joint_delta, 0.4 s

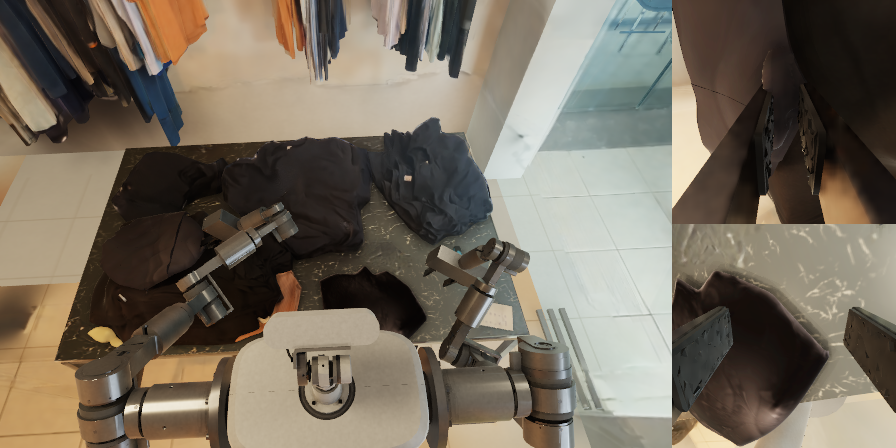R joints 124 -92 -62 -104 3 128 4, 446 -356 163, 22 25 -94, -39 -86 -33, 66. L joints -135 -98 149 -55 7 127 -37, 581 401 225, 1 81 -59, -1 -59 -81, 12. Camera -156 -21 1387, 56 -1 -83, -5 -100 -2

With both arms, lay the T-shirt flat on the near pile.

R500499499502502501498516 L473556513281513601642488
